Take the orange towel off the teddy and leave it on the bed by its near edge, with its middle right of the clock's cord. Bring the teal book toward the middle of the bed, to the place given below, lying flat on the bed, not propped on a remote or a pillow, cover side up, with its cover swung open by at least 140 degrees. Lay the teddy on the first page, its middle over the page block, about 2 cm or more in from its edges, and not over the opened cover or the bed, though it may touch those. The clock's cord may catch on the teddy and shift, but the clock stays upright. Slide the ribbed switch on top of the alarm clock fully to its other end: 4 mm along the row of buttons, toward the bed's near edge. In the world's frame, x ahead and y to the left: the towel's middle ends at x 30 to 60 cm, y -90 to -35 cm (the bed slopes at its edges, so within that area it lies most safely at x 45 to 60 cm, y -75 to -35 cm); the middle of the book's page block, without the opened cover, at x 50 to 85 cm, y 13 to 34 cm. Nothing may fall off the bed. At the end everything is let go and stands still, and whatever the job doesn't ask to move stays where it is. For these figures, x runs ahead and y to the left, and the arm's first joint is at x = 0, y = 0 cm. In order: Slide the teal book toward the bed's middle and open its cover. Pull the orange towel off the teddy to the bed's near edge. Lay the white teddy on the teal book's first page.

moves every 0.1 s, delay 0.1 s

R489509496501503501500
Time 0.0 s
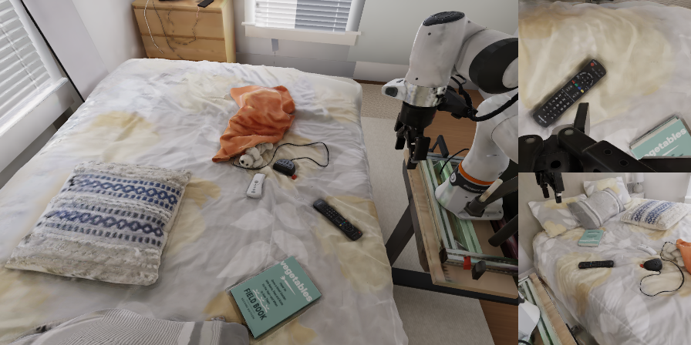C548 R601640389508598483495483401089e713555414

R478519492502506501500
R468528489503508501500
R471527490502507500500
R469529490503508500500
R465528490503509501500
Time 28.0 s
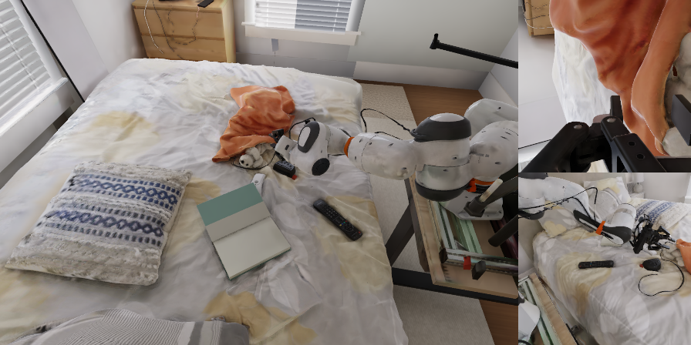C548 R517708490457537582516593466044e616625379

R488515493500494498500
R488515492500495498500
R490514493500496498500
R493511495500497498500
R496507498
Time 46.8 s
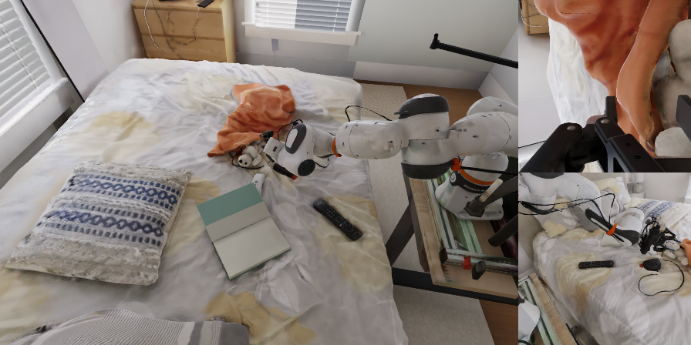C548 R507714495458538582518593467051e610622394

R501496501
R502497501
R502498500
R502499499
R502499499
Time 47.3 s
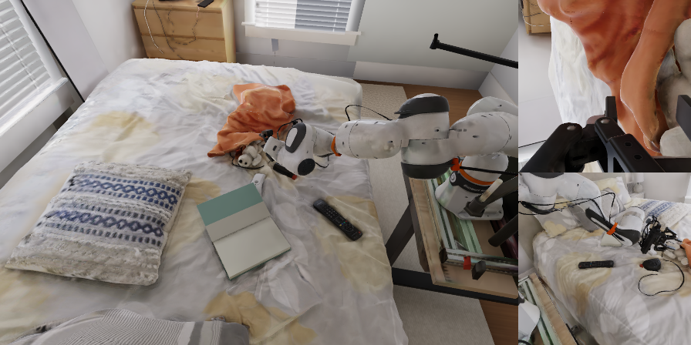C548 R507713496457537582517593467051e609622395

R502499499
R502499499
R496507507
R489515514499499499500
R484520520
R479524524
R480523522
R481520519
R482516515
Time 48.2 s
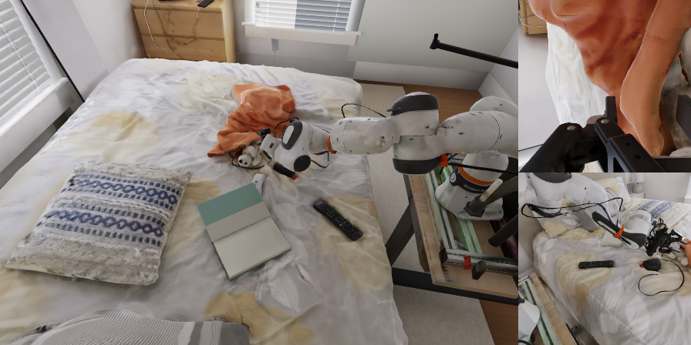C548 R504717503457538582517593466051e607626402

R483514513
R485513512
R486512512
R487511513
R487510513
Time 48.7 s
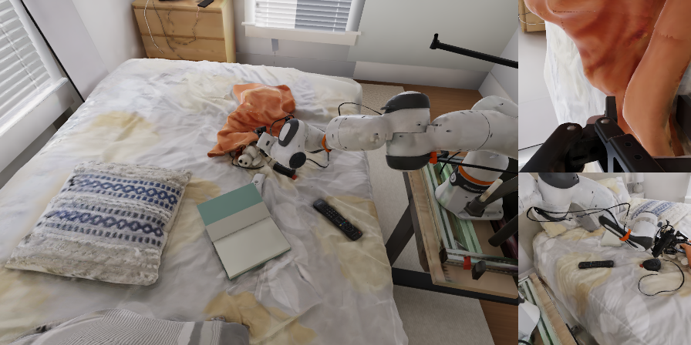C548 R500719508456538582517592466051e606629409

R488508513
R489507512
R490507510
R491506509
R492505509
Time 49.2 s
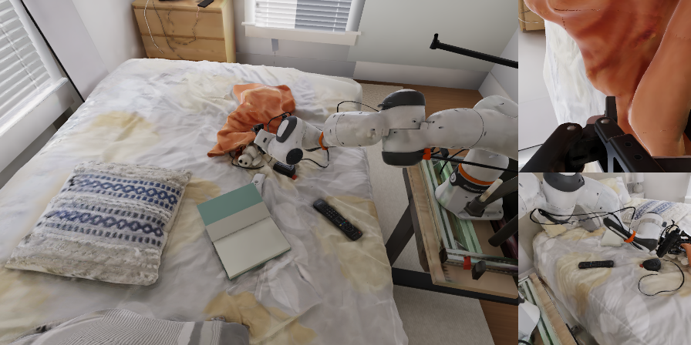C548 R497719512456539581518592466051e606631414

R492503510
R493503509
R495504508
R496505506
R497506504
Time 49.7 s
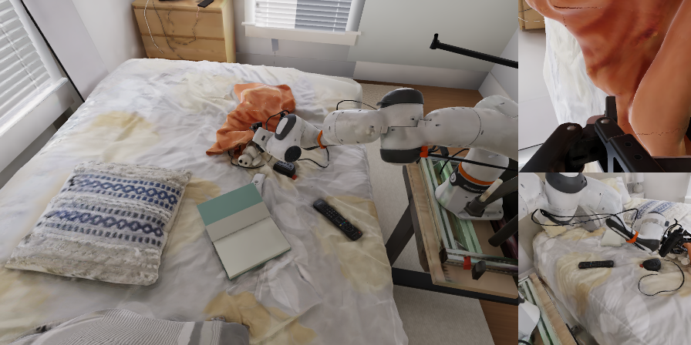C548 R496719514456539581518592466051e606632417

R497506503
R497506503
R498505503
R498504502
R499503500
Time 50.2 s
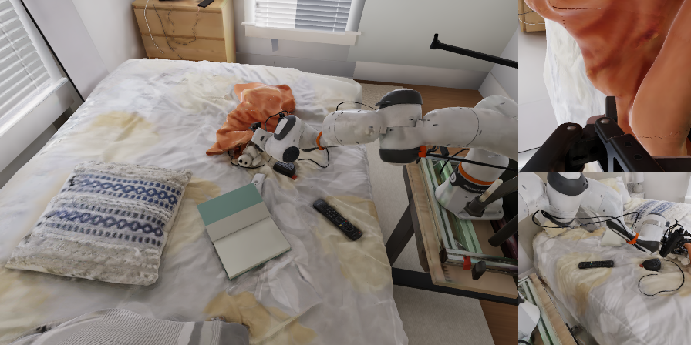C548 R495719515457538582518592466051e606633418

hold
hold
hold
hold
hold
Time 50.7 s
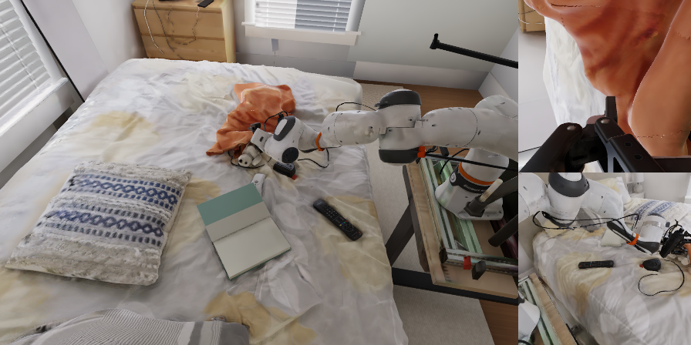C548 R494720515457538582518592467051e606634419

hold
R501499500500500500460
R501499500500500500460
R501499500500500500460
R501498501501500500461
R501497501501500500470
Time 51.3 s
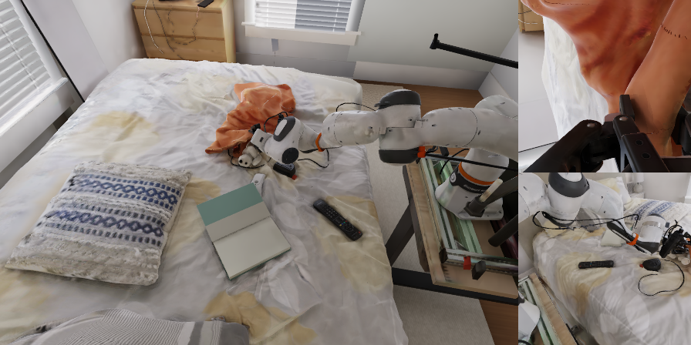C548 R495721515457539582519592466026e606634419

R501497501501500500478
R501497501501500500480
R501497501501500500480
R501497501501500500480
R501497501
R501498501
R501498501
hold
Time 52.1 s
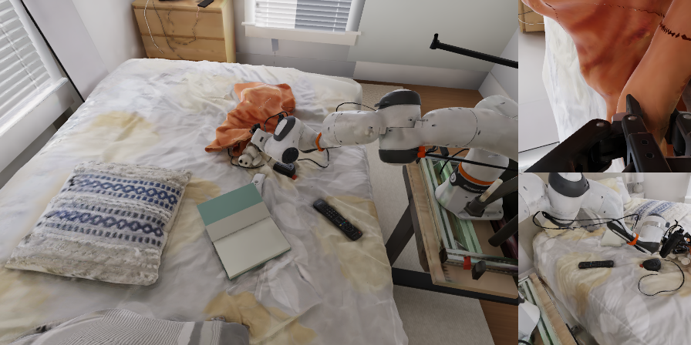C548 R495720515457538582519592467020e606634419

hold
hold
R499483500
R499467502
R499452504
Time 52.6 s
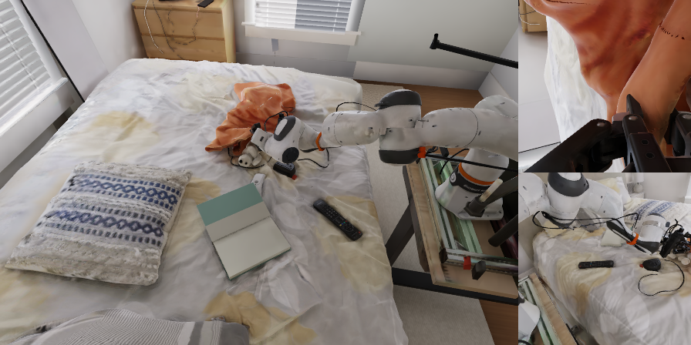C548 R495719516457537582519593468019e606633418

R501443504
R509442504
R517445504497499499490
R531458504497504498490
R542471504496509498490
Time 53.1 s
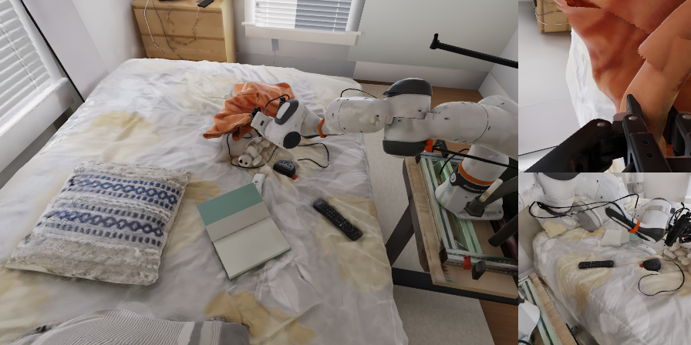C548 R495699520457534583516594470019e607622416

R547481502496512498490
R552490502497512498490
R554496502497512498490
R556499502497512498490
R556500503497513499490
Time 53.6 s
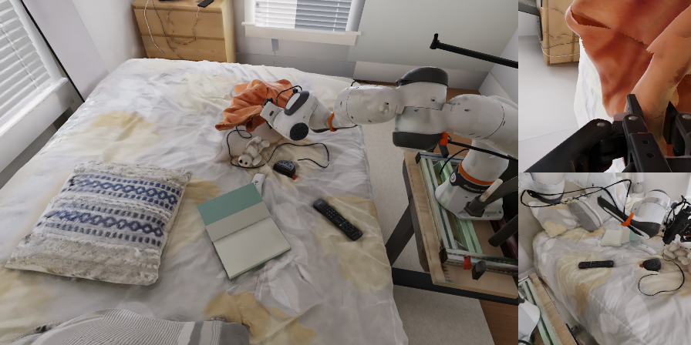C548 R511692524468535588513594467019e609612410

R556499503497513500490
R555499503497513501490
R540499500497510501490
R539499500497510502490
R541499501497511502490
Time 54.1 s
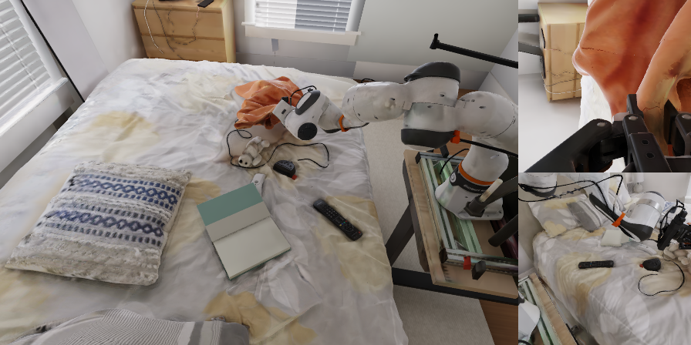C548 R529693527481536591510593466019e611606406

R547498503497512502490
R551498503497513502490
R552498503497513502490
R552498503497513501490
R537498500498510501490
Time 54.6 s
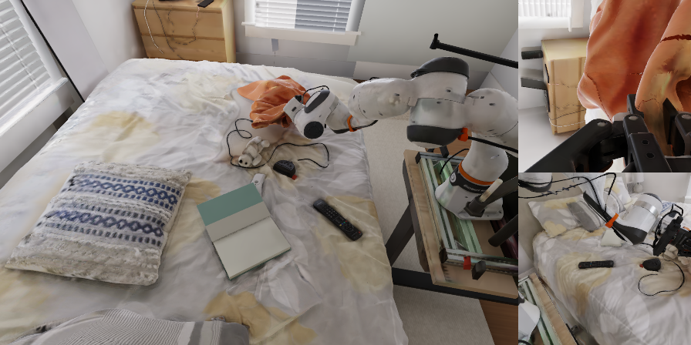C548 R545693531493536593505593465018e613602404

R537498500498510501490
R538498500498510502490
R544498502498512502490
R549498503498513502490e510478505
R551497504498513502490
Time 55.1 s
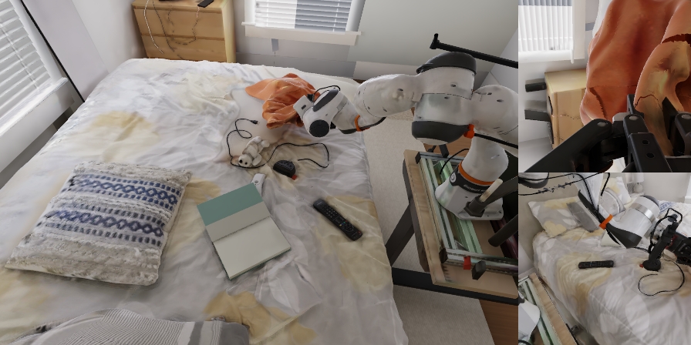C548 R561693534504536593501593464018e615599403

R551497504498513502490
R535497501497510503490
R534500501498511503490
R536503501498513503490
R541506503498515502490
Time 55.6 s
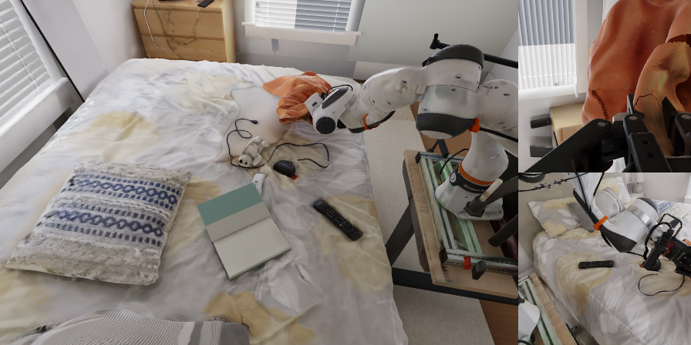C548 R577693536516536592496593465018e616595404

R539518502498512502490
R534529500497509502490
R523530499497506502490
R511538497498504502490
R501543496
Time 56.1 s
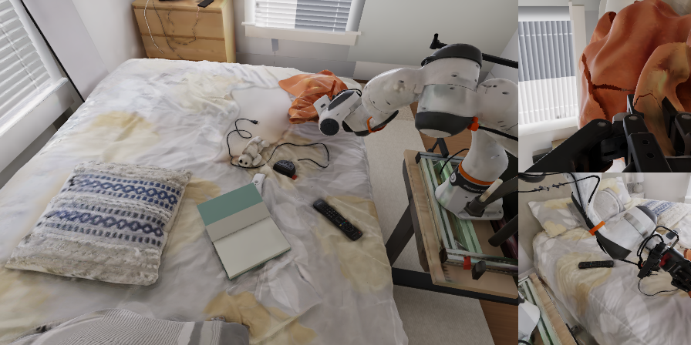C548 R591698537527536589491593465018e616596405

R496543496
R494544498
R492542501
R492539503
R491534504498500502490
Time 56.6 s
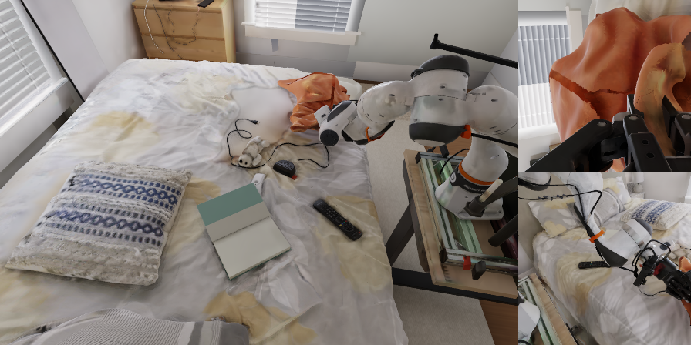C548 R593708534528535589491594466018e613602404

R491531504497500502490
R491530504497500502490
R491530503497501503490
R492531503496501503490
R492531502496501503490
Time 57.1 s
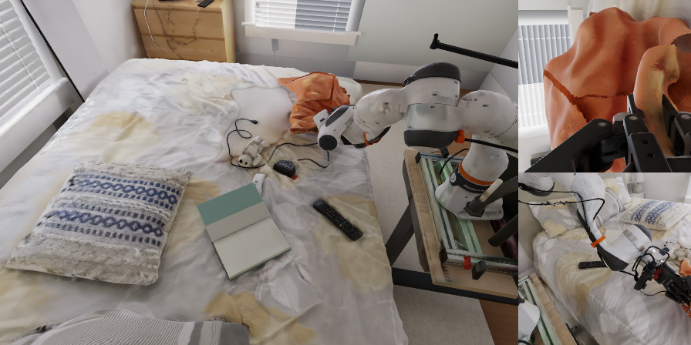C548 R593712535528534590492594467018e611606404

R492532502496500503490
R493530502496500503490
R493528501496500502490
R493527501495500502490
R493525501495501502490
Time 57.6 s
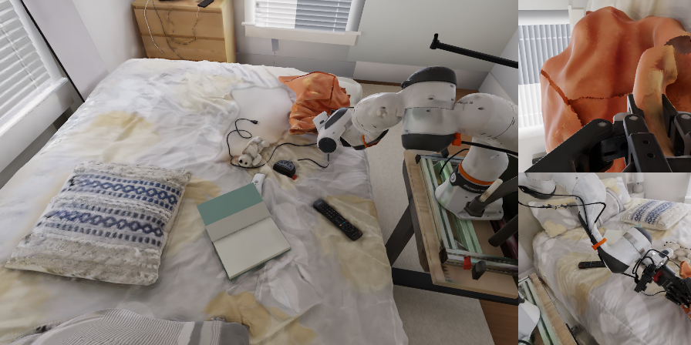C548 R593714535528533590492594468018e610609405

R493524501495501503490
R493524501495501503490
R493521501495500502490
R495516501496500501490
R496510500
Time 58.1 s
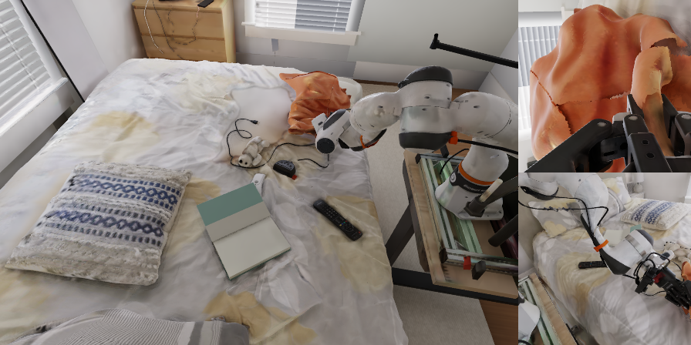C548 R592719535528536589490593466018e610610407

R498504500
hold
R500498499
R500497499
R500496499
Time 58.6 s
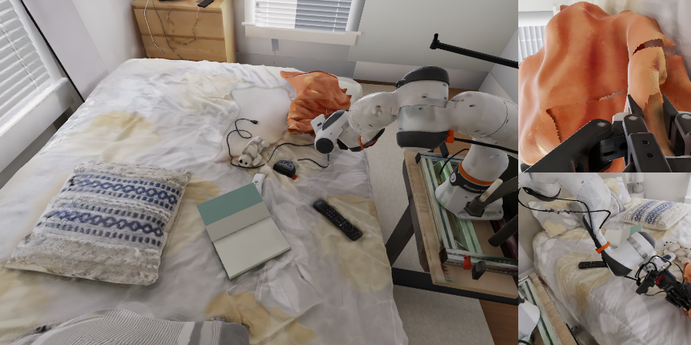C548 R591721535528538588489592464018e609611409

R500496499
R500496499
R500496499
R501496499
R501496499
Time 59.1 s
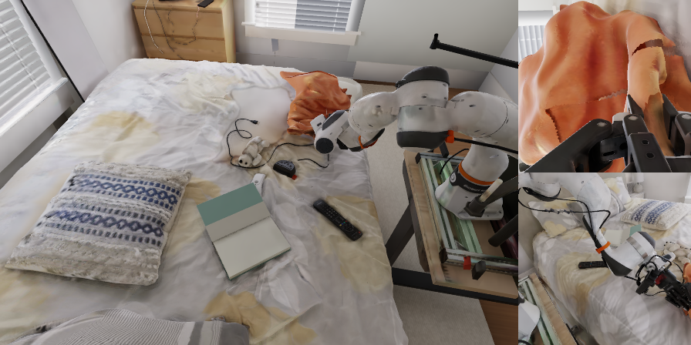C548 R591721535528538588490592463018e609611409

R501496499501500500540
R501496499501500500540
R501496499501500500540
R501496499501500500540
R502496499501500500540
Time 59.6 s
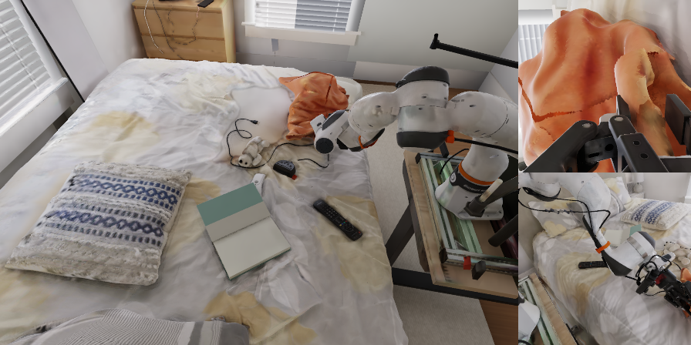C548 R590721535527538588490592463039e609611409

R503497500501500500540
R503498500501501500536
R502499500501501500527
R501499500500500501518
R501499500500500501509
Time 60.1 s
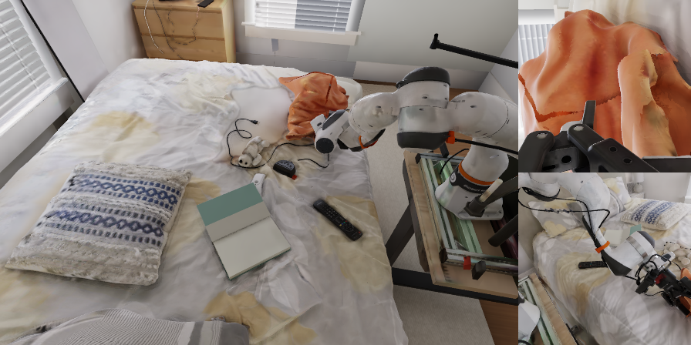C548 R591721535527538588490593464084e609611408

hold
hold
hold
hold
hold
hold
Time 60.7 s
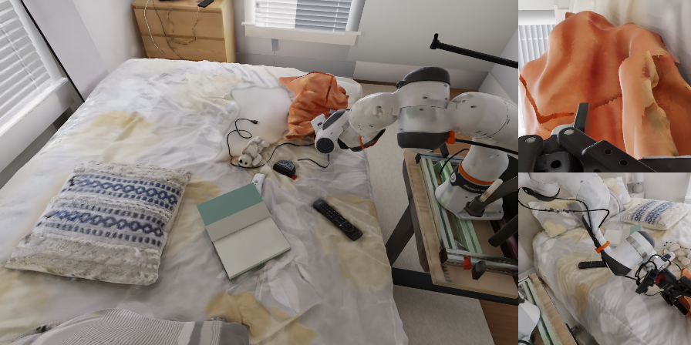C548 R591720535527538588490593464089e609611408

hold
hold
hold
R496498488
R493497476
R488490466499498499500
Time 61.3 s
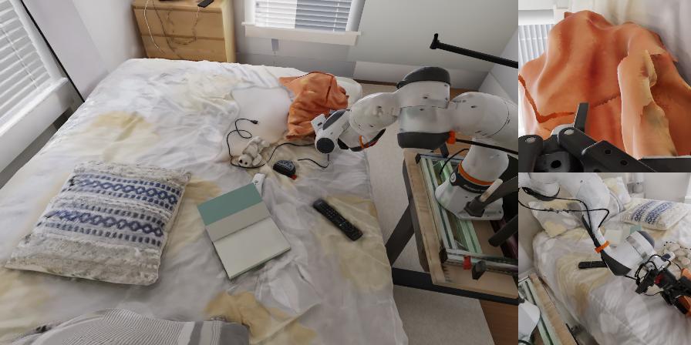C548 R590720534527538588489592463089e610610407

R487482460498497498500
R485466463494493496500
R483451468491488495500
R477450476487484493500
R473457479484482493500
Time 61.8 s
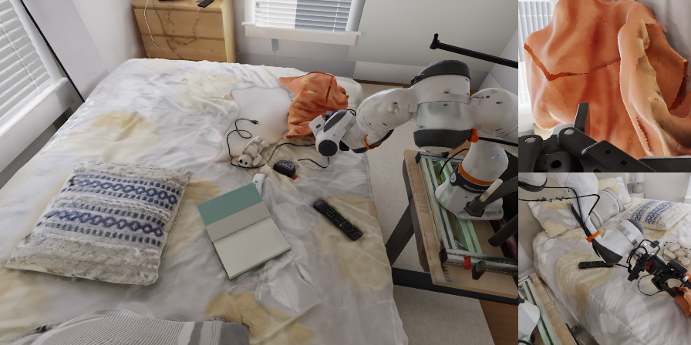C548 R582712522518541589495591459089e615600400

R468474481482480492500
R462485483482479492500
R458494485483479492500
R454498489485479492500
R463500495489484494500
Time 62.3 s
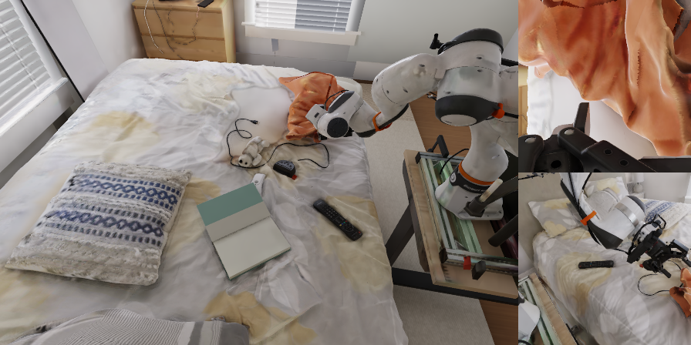C548 R569703514500558581513580442089e623585404

R459500496490483494500
R455501495489482494500
R461501497491485495500
R457499498490484496500
R454499496489483495500
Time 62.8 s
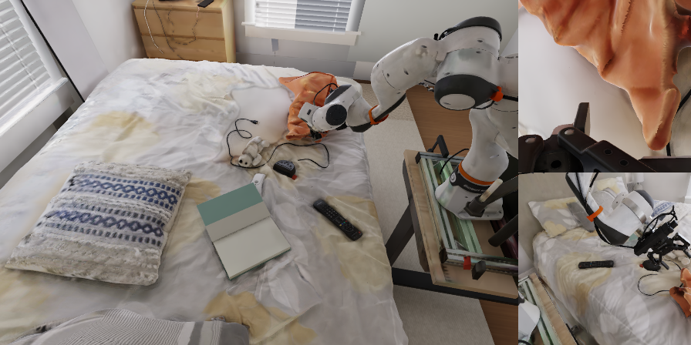C548 R556704510488570571530571436089e625581414

R461499498491486496500
R458499497490485496500
R455500496489483495500
R463501497491486496500
R460500498490484496500
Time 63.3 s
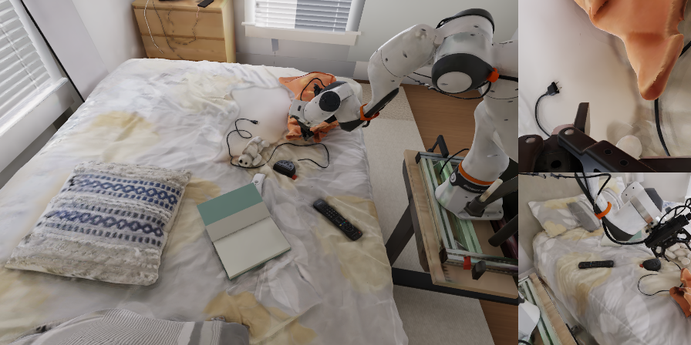C548 R543705506479579558546560434089e627579426

R457501496489483495500
R464502497491486496500
R462502499490485496500
R460504497489484494500
R466506498491487495500
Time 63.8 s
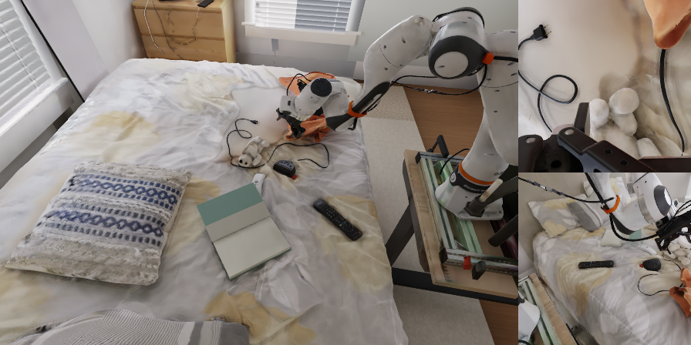C548 R530704502472586542560550438089e629580439

R463508499490487495500
R464512499490487495500
R463514499489487495500
R471514503492491497500
R474514504492492498500
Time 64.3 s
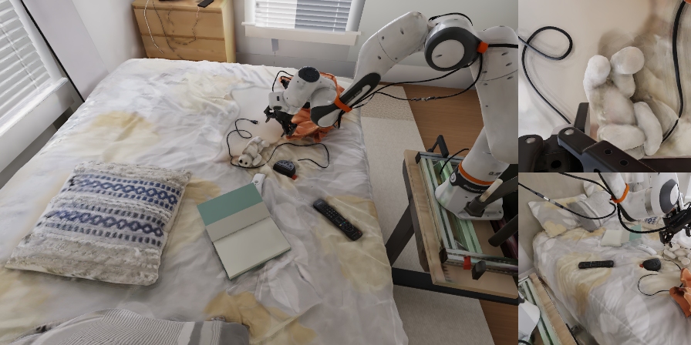C548 R520702499471591529572541444089e631583449

R477514503493493498500
R478512502493493497500
R479511503493494497500
R481510503493495498500
R483510503493496498500
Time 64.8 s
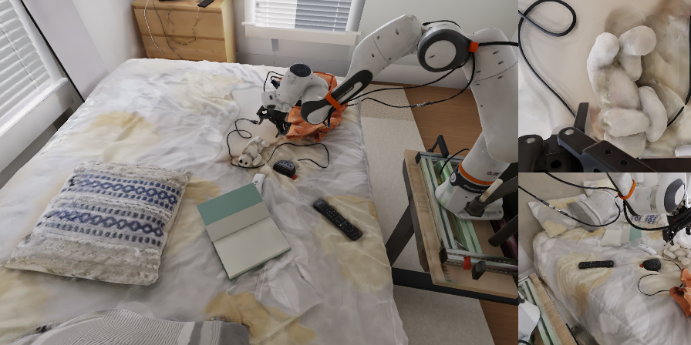C548 R513703498471593521579536450089e629589454

R484511504493496499500
R485511504493496499500
R487511504494497499500
R490510505495498499500
R493510505495499499500
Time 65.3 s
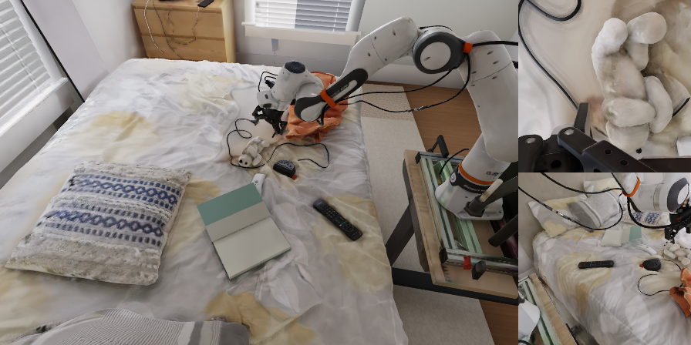C548 R509704497471594516582533453089e628592456

R495509505496500499500
R496509505496500499500
R496508505496500499500
R496507505496500500500
R496505504
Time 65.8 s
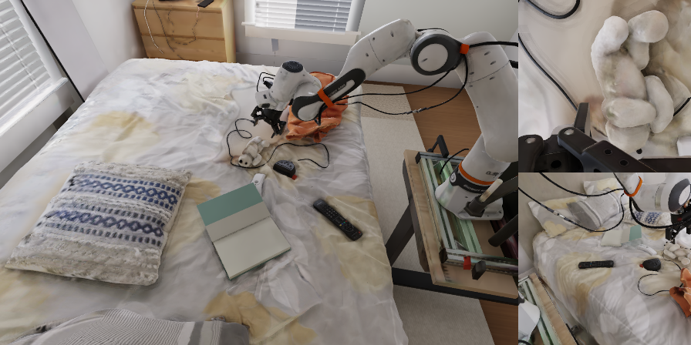C548 R508705497472595514582531452089e628594457

R498503502
hold
R500499498
R500498498
R501498499
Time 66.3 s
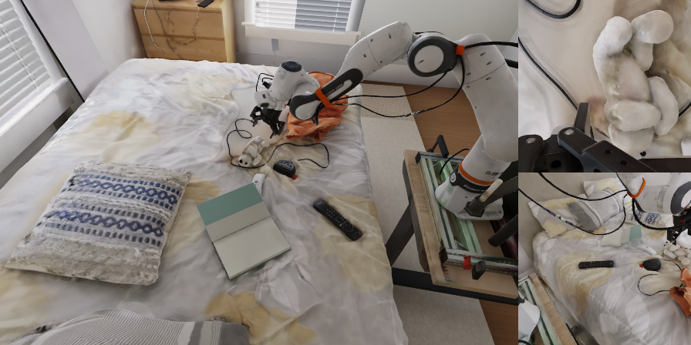C548 R507706498471595512582531452089e627597459

R502499499
R502499500
R502499500
R502499500
R502499500
R502499500
R498513502501499499500
R493527504502497499500
R491530505502497500500
R485540508503496500500
R480544511504495501500
